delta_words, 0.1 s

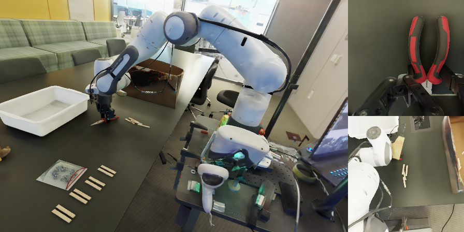R -307 579 832, 0 100 -1, 80 -1 -60, 45. Camera 599, 8 51 86, 99 -16 0

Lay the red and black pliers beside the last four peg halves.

R right 1 up 31 near 1 tipaway 0 close 41
